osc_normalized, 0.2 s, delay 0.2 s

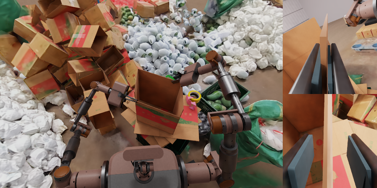R 515 -230 1149, 31 60 -74, 89 -46 0, 30. L 402 22 1112, -46 -89 1, -78 41 -47, 3. Camera -119 12 1940, 56 -3 -83, -6 -100 -1

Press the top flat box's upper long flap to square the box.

[-0.003, -0.003, 0.016, -0.002, -0.003, -0.002, 1.00, 0.000, 0.000, 0.000, 0.003, 0.003, 0.001, 1.00]
